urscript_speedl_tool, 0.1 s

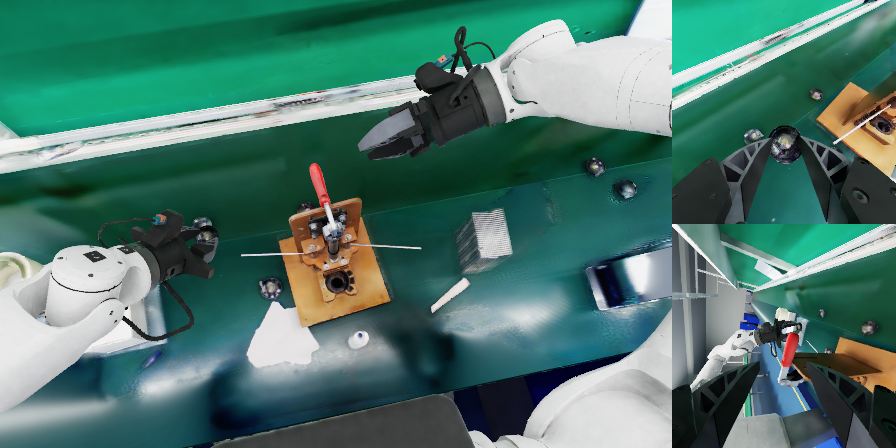R 53 558 321, -90 37 -25, 30 91 28, 57. L -233 741 257, 30 78 55, 89 -1 -46, 42. Camera 888, 0 93 36, 100 0 0

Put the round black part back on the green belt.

speedl(in_tool([0.000, 0.000, 0.000, 0.00, 0.00, 0.00]), a=5) # right
rq_move(91) # right
speedl(in_tool([0.011, -0.120, 0.212, 0.05, -0.04, -0.04]), a=5) # left
rq_move(168) # left
